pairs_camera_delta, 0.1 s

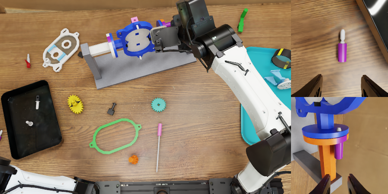R 99 -211 737, -17 -41 90, -23 -87 -44, 22. L -559 157 835, 6 7 100, 99 15 -7, 43. Camera 908, -2 -33 -94

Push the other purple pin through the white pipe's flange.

R: grip=-1 | L: position x=+2 y=+1 z=+7 rotation rx=-0.3 ry=+0.0 rz=-0.2 grip=+1
